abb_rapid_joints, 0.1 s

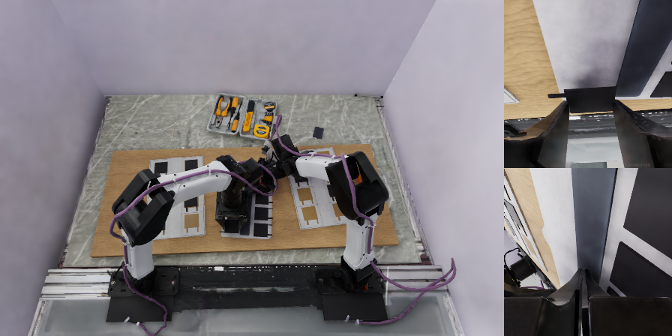R joints 28 114 63 -10 -40 41, 292 -7 32, 3 74 -67, -2 -67 -74, 0. L joints -50 108 76 -61 3 -48, 167 50 49, -7 1 -100, -4 -100 -1, 44. Camera -164 10 964, 50 -2 -86, -1 -100 2
T_ROB_R: MoveAbsJ [28.1,114.0,63.1,-10.2,-39.9,40.8], vmax, fine, tool0;
T_ROB_R: g_MoveTo 0.0;
T_ROB_L: MoveAbsJ [-50.0,108.0,75.7,-61.4,2.8,-48.3], vmax, fine, tool0;
T_ROB_L: g_MoveTo 43.5;

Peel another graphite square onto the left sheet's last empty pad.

T_ROB_R: MoveAbsJ [28.0,114.5,63.1,-11.1,-38.2,40.2], vmax, fine, tool0;
T_ROB_L: MoveAbsJ [-45.3,100.7,71.4,-63.0,3.3,-58.5], vmax, fine, tool0;
T_ROB_L: g_MoveTo 33.0;
